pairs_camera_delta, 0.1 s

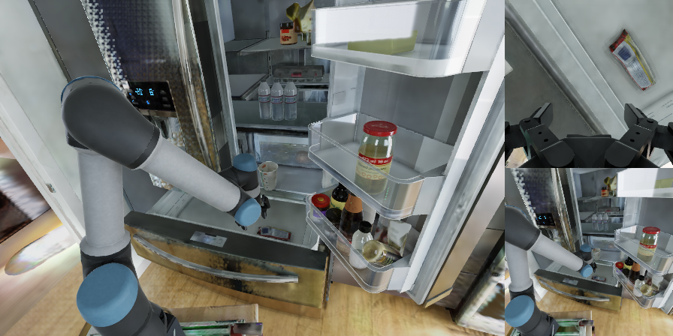R 8 213 963, 12 81 57, 81 -41 42, 85. Camera 968, -9 -83 -54

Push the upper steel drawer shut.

position x=-13 y=+26 z=-44 rotation rx=+8.7 ry=+14.0 rz=+12.1 grip=+1
